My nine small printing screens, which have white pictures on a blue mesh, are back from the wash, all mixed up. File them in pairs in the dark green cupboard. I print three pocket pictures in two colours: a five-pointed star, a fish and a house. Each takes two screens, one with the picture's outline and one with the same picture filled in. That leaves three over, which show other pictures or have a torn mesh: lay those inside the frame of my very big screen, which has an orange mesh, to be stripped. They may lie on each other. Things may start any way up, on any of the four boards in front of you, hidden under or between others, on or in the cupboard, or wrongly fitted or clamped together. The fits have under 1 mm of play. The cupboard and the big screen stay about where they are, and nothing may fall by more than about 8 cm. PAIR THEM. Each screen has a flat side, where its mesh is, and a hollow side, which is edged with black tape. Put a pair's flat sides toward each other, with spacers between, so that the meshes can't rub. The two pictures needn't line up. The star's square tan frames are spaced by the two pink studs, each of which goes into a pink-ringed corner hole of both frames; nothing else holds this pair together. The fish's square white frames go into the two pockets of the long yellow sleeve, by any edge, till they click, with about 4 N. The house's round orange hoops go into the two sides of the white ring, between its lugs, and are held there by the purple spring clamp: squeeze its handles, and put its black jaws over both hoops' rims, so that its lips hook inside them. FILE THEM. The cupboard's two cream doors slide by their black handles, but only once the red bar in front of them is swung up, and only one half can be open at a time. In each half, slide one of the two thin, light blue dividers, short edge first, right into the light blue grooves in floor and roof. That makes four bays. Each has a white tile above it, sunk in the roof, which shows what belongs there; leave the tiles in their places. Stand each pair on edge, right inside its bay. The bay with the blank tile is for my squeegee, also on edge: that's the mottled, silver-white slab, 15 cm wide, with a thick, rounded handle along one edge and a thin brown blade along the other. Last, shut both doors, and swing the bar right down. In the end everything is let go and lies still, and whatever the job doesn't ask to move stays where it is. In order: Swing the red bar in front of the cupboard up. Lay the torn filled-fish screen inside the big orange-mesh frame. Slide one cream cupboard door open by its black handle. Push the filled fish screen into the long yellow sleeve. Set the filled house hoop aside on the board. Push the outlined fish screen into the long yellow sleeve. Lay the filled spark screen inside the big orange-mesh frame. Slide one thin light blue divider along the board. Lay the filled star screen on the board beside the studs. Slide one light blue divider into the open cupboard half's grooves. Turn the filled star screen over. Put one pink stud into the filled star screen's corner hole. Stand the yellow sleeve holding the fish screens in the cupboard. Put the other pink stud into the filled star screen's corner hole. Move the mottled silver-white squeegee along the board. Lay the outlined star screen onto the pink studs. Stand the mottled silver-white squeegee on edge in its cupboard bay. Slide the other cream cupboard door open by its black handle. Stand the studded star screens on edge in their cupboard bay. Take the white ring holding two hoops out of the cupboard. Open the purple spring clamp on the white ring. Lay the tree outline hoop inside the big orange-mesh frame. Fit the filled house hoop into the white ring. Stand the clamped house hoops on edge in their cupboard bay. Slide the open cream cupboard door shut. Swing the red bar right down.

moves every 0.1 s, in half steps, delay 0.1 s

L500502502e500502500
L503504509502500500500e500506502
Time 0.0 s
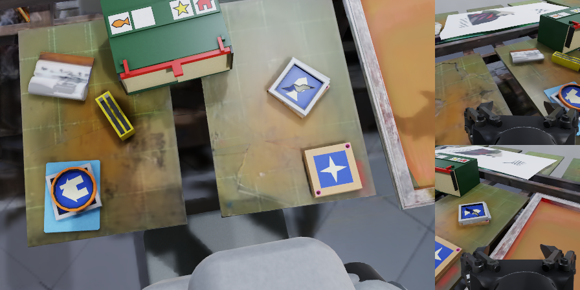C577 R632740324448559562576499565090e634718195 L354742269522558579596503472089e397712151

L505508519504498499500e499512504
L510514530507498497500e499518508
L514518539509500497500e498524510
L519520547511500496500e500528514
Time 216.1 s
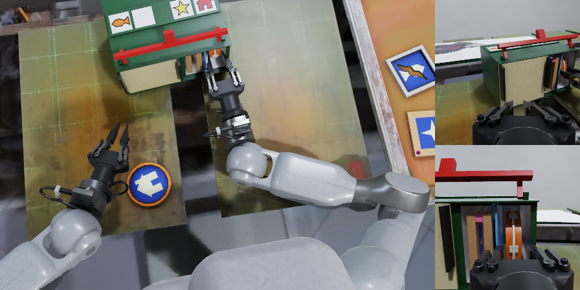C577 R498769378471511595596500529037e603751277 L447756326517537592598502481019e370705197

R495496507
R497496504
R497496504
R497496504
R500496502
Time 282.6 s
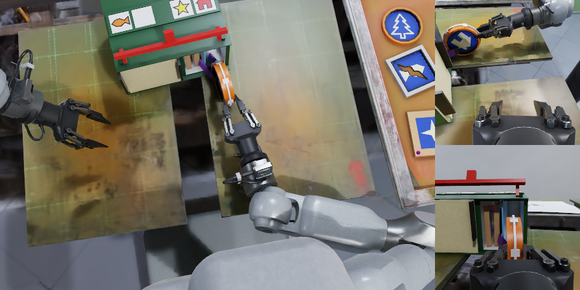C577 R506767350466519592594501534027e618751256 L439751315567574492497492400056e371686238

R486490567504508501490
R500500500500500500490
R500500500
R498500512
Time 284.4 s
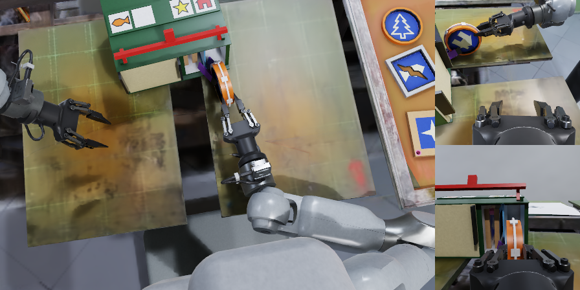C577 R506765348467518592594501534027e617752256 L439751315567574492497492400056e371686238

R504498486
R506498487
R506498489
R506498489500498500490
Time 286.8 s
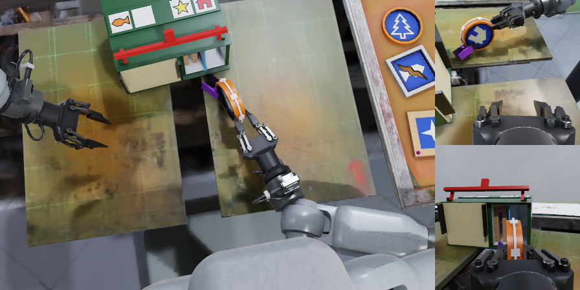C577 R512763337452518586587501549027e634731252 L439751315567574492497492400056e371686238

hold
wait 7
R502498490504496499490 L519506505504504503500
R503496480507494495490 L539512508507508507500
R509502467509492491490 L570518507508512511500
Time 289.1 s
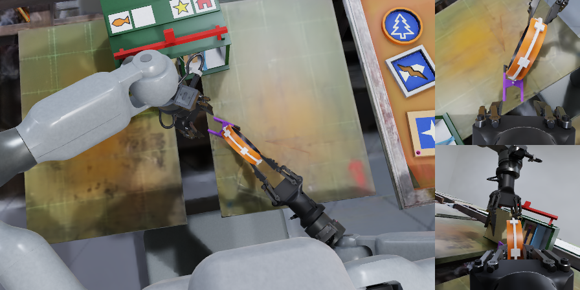C577 R521759306428503569565466568027e645701249 L495766326537593499461514409056e399676278

R506506499 L504504501e508488503
R504502501 L495500503
hold
hold
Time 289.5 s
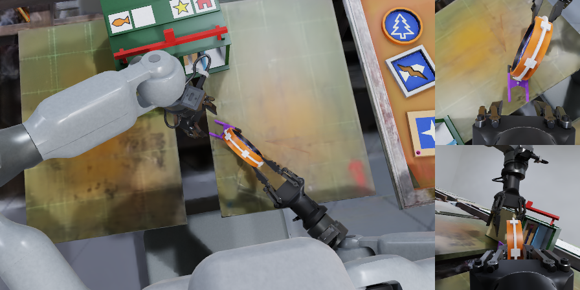C577 R521759306428504569563465569027e645699250 L496767326536593499460514409056e402675280

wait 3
L502514500498498500500
L504524501496496501500
L504522499
L504518499
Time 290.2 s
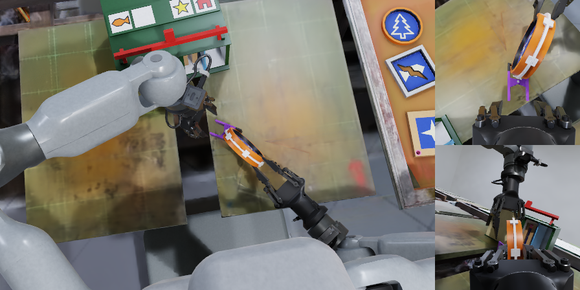C577 R522759306428504569564465569027e645699250 L497770327535594498462512409056e403676281

L504518501
L504520499
L504514501e509494505
L504512499e509492505
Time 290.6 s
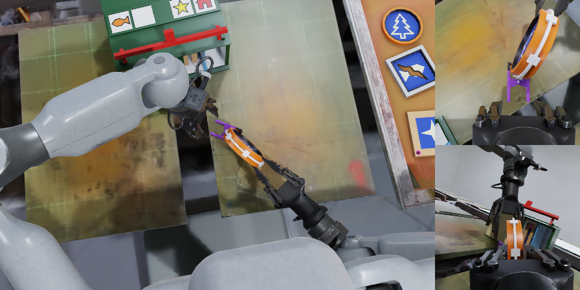C577 R522759306428504569564465569027e645699250 L497773326536593498462512408056e404677282

L502510500
L504510501
L504512499
L502510498
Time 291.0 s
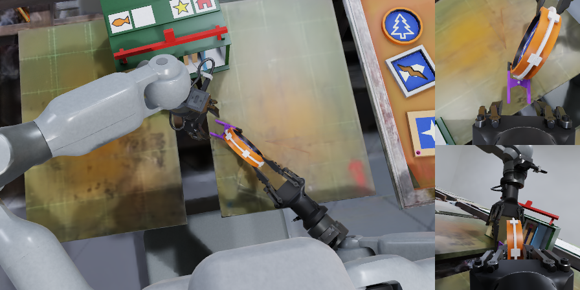C577 R522759306428504569564465569027e645699250 L498774327535594498462512408056e405676283

L500504498
hold
hold
L502502500498500500460
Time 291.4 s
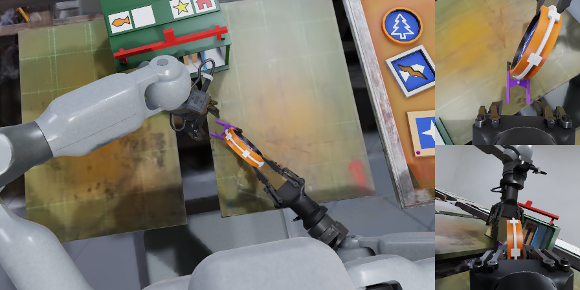C577 R522759306428504569564465569027e645699250 L498775327535594498462512408056e405676283

L502502500498500500460
L500502500500498500460
L500500498500500500471
L503500496498500500473
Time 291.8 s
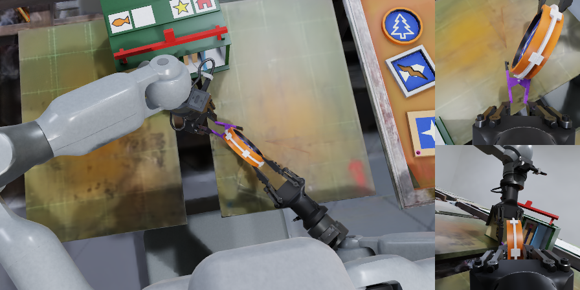C577 R522759306428504569564465569027e645699250 L498775327535594498462512408028e405677283

L500500498500500500473
L500500500500500500473
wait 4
L501498506503506496490
L500498510505514491490
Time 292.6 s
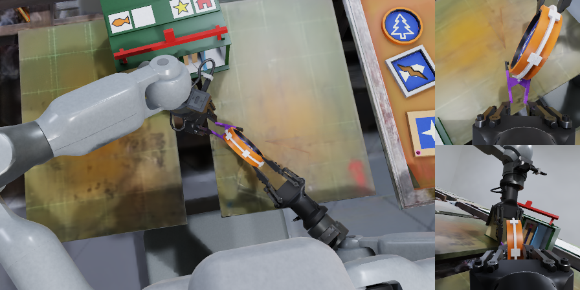C577 R522759306428504569564465569027e645699250 L498775327536593497460513409028e405677283

L499498508504512490490
L498498510504512490490
L500498514505516491490
L498498512505512493490
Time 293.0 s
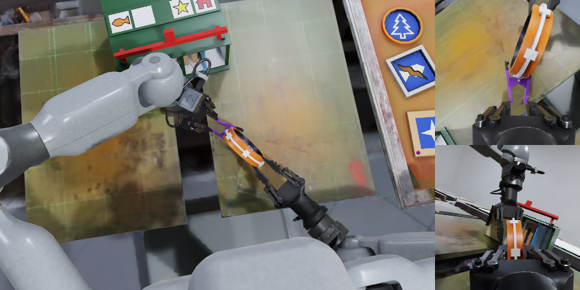C577 R522759306428504569564465569027e645699250 L498775328542591496453518414028e403678282

L500498510505512491490
L502496512506516489490
L500498512503512492490
L502496512504514490490
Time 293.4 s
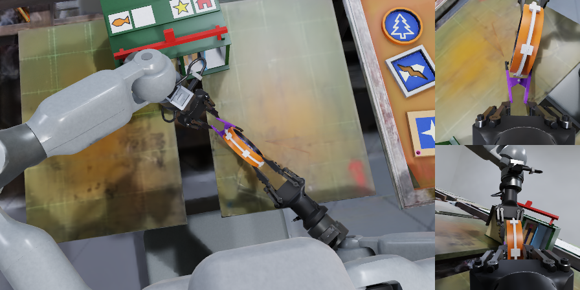C577 R522759306428504569564465569027e645699250 L499774330547588494445524420028e402680281

L504496511506518489490
L500498510505510493490
L503496509505512491490
L505494509506518487490
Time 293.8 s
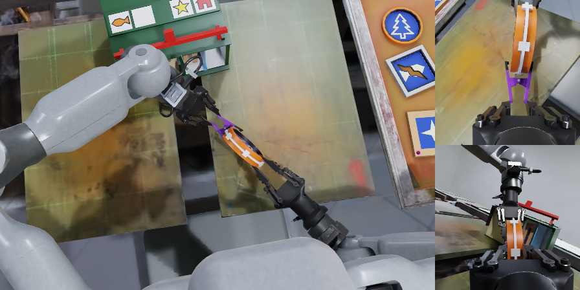C577 R522759306428504569564465569027e645699250 L500774331552585491438531428028e401682281

L500498510503510492490
L499500508
L501498504
hold
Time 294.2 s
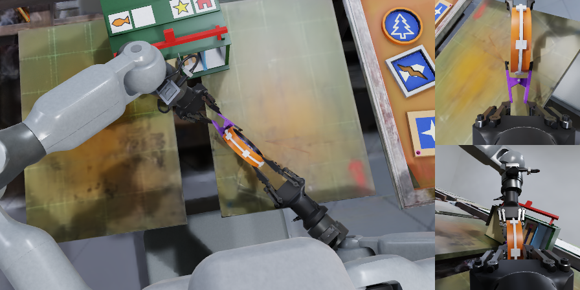C577 R522759306428504569564465569027e645699250 L500773333556582490435535432028e401683281

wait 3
L498502500
L494502501
L494502501
L496502501
hold
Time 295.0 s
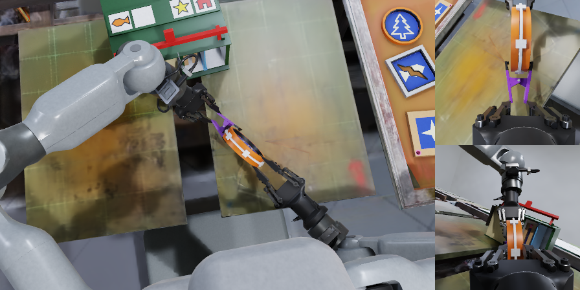C577 R522759306428504569564465569027e645699250 L500773333556582490435535432028e401683281

hold
L498502500500500500534
L498502500500500500534
L500500500500500500528
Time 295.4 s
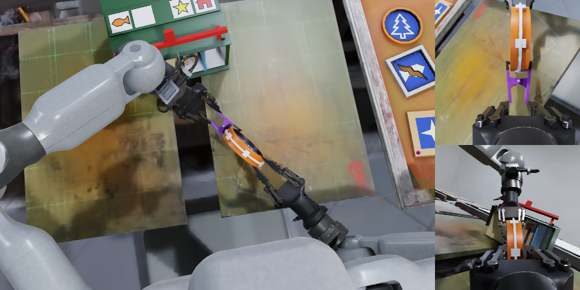C577 R522759306428504569564465569027e645699250 L500773333556582490435535432042e401683281

L500500500500500500509
hold
hold
hold
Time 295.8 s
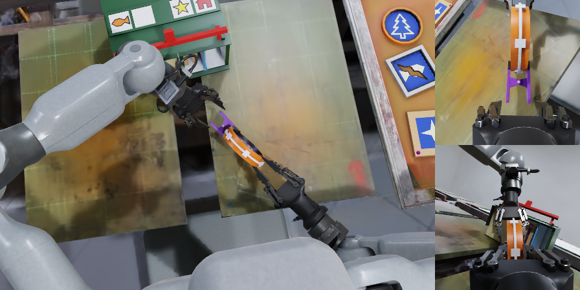C577 R522759306428504569564465569027e645699250 L500773333556582490435535432060e400683280

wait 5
L485482506
L470464510
L458458512498496500500
L455460505496492499500
L431466487490480498500
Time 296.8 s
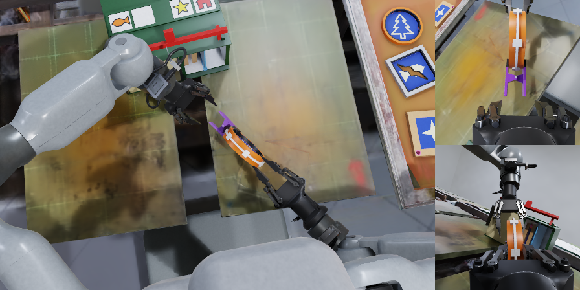C577 R522759306428504569564465569027e645699250 L493768334556582489436534431060e397681277

L411464472482472497500
R498502514497504504490 L391464461476468498500
R496502528493508505490 L383464458474464498500
R491500545489514508490 L379462457474462498500
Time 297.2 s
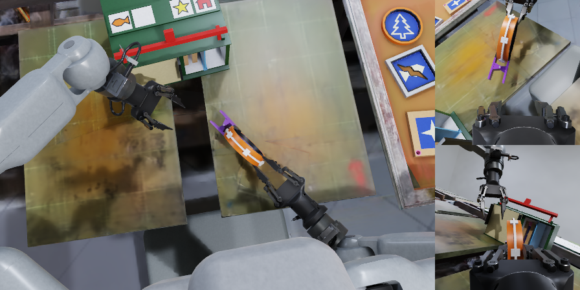C577 R522761308430506571566468568027e644701249 L470759327560579490457521412060e384679261

R487494557486516512490 L379462455474462498500
R482490566483518516490 L395464461478466497500
R482490576481522517490 L406470465482470497500e471484427
R480488576481522517490 L435480476486480500500e485480453
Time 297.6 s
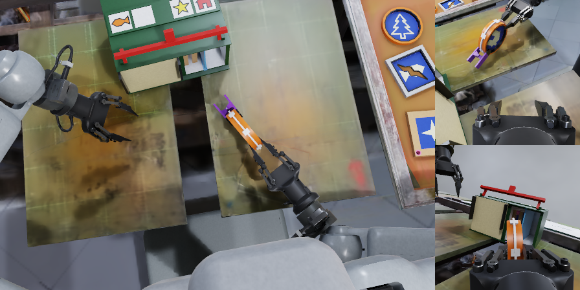C577 R521763321441512580578482561027e643710249 L448752318564576493482506402060e375678245

R478486574483520518490 L456486485490486500500
R480484564485518516490 L483492493496494499500
R481484556490514515490 L492498499
R486486540492510511490
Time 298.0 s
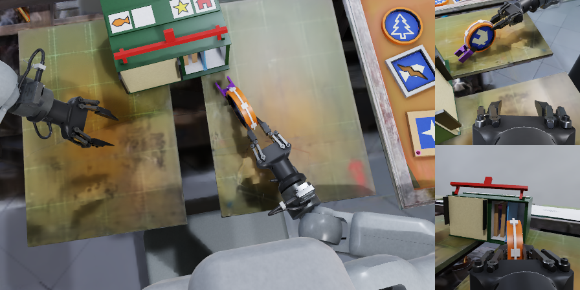C577 R518764334450517585586497551027e639721250 L443750316565576493487502401060e373676240

R491490531495508507490 Le504482503
R495490517499504504490 Le504482503
R499492508
R500496502
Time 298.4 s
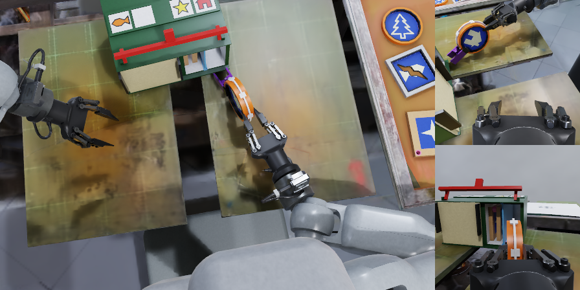C577 R517763338452518586587501548027e637725251 L443750316565576493487502401060e373675240

R500496502
R500496502
R500496502
R500496502
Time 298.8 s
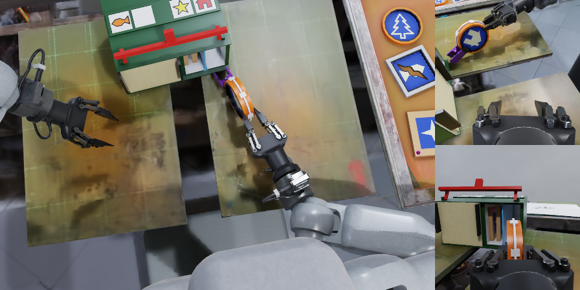C577 R517763338452518586587500548027e637725251 L443750316565576493487502401060e373675240

hold
hold
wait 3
R495500503500502500490
R493500505
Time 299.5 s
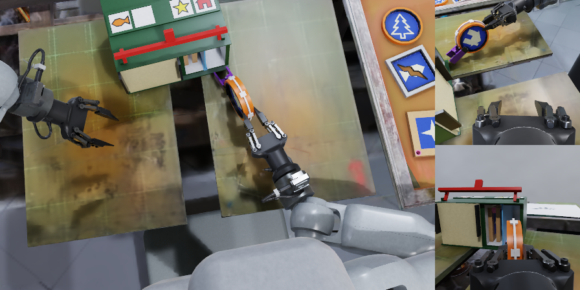C577 R517762338453518586588501548027e637726251 L443750316565576493487502401060e373674240

R491500507500504500490
R495500505
R491500505
R491502507
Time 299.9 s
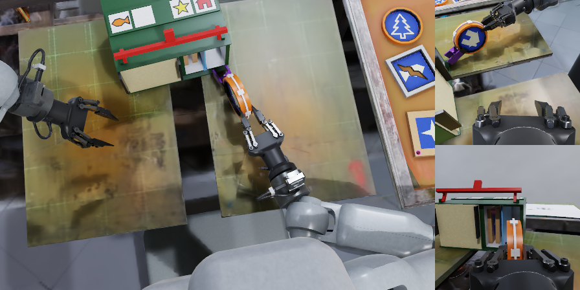C577 R516762339454518587589501546027e635730252 L443750316565576493487502401060e373674240

R491502509500504500490
R495500505
R493500505
R493502507498502500490
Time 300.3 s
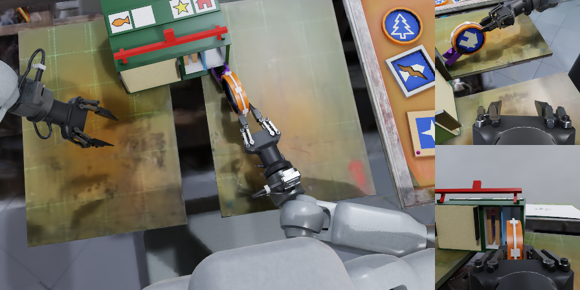C577 R514762341456517588589501545027e633733252 L443750316565576493487502401060e373674240

R491502507
R493500505
R495502507500502500490
R495502509500504498490
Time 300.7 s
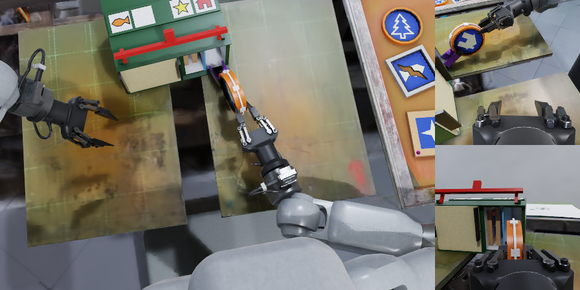C577 R513762342457518588590501544027e631736253 L443750316565576493487502401060e373674240

R493500509
R493500505
R495502505
R495504507500502500490
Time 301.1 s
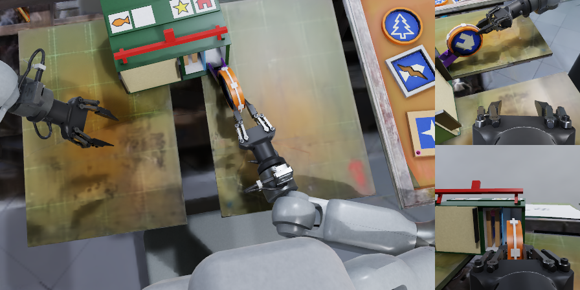C577 R512762343458518589590501543027e630738254 L443750316565576493487502401060e373674240

R495502509
R497502508
R497502508500502500490
R495502509
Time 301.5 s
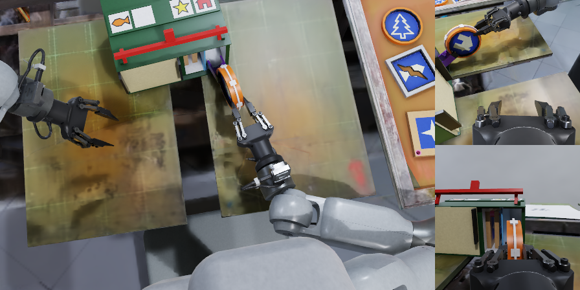C577 R511762345459517589591501542027e628740254 L443750316565576493487502401060e373674240

R493502509
R495502507498502500490
R497502504
hold
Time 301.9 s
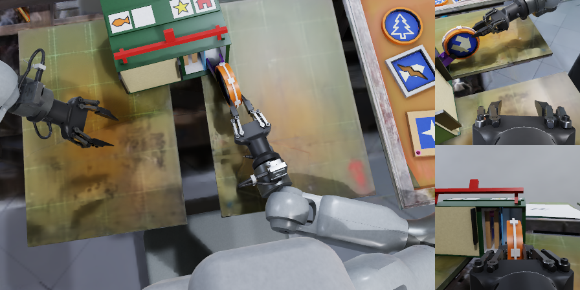C577 R510762346460518590591501541027e626742255 L443750316565576493487502401060e373674240

hold
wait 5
R492500513500502500490
R484500526500506500490
R481498533502506500490
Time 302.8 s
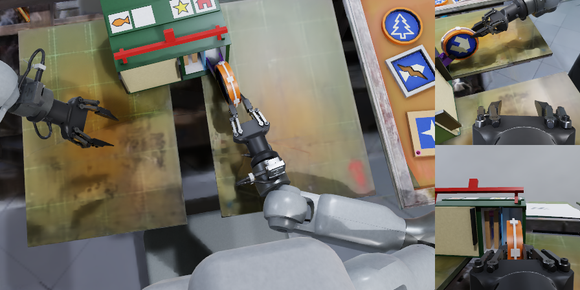C577 R509762348461519590592501539027e624744256 L443750316565576493487502401060e373674240

R479498533502506500490
R480500535500506500490
R478498537500506502490
R481496542502508502490
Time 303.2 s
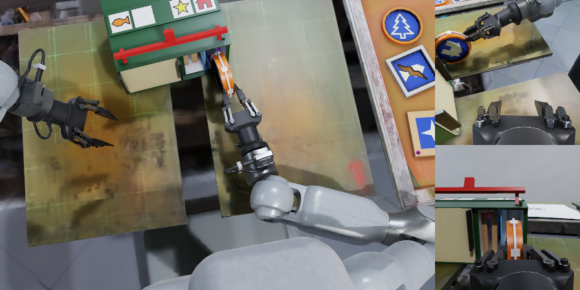C577 R505763355465518592594500535027e617750259 L443750316565576493487502401060e373674240

R481498544502508502490
R479498545500506500490
R481498546500506500490
R485496546
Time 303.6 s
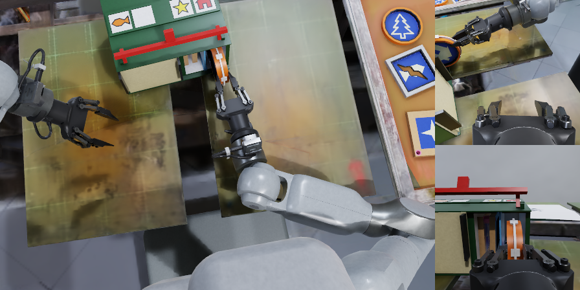C577 R501762364470518594595500530027e608755264 L443750316565576493487502401060e373674240

R485498546
R487498547
R487498543
R491498529
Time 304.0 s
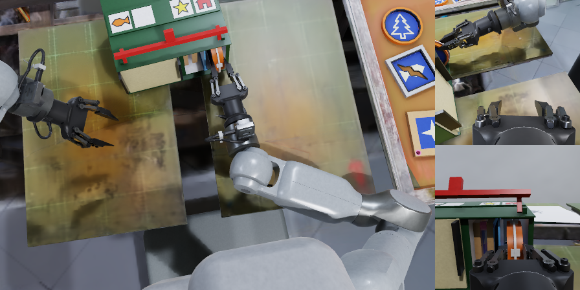C577 R499762372471518594596501530027e604757268 L443750316565576493487502401060e373674240

R492498523
R492500523
R493502521
R496500514
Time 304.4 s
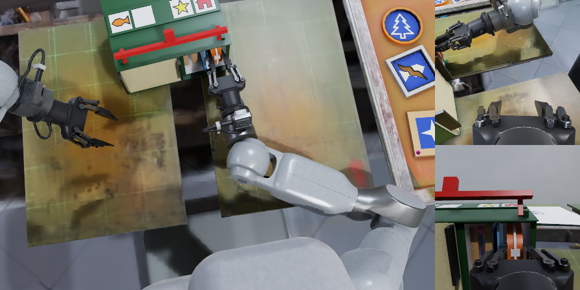C577 R498762377471518594596501529027e602757270 L443750316565576493487502401060e373674240

R496502510
R496502512
R496504514
R496502510
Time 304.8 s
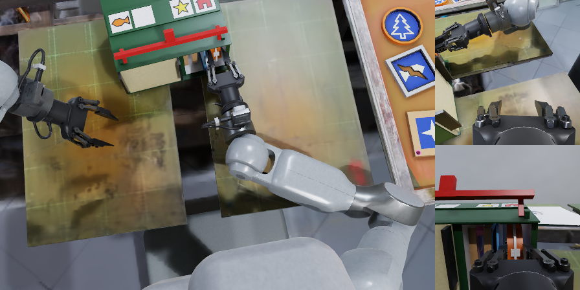C577 R497763379471518594596500529027e601757271 L443750316565576493487502401060e373674240

R497504508
R495506509
R497504508
hold
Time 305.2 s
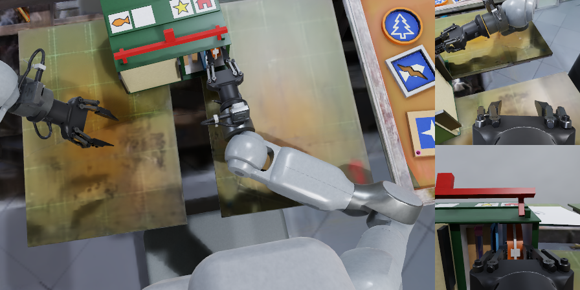C577 R497763381471518594596500529027e600757272 L443750316565576493487502401060e373674240

hold
hold
R498500500500498500514
R498500500500500500506
hold
